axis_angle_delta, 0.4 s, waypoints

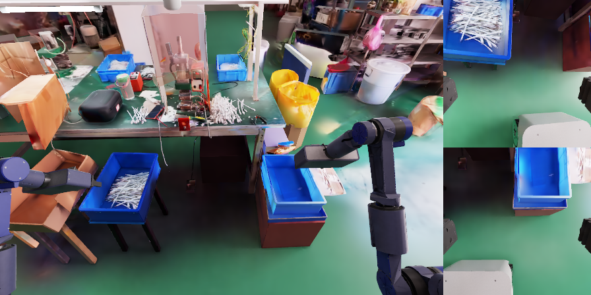R 572 -312 260, 47 0 -88, 0 -100 0, 82. L 547 459 201, 50 -21 -84, 0 -97 24, 82. Base. Camera 86 0 793, 74 -2 -67, -2 -100 0

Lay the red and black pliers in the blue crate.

right position: 0.0 0.0 0.0; rotation: 0.87 0.28 -0.40 0.1
left position: 0.0 0.0 0.0; rotation: -0.03 -0.93 0.36 0.1
base: 1.6 0.0 0.0
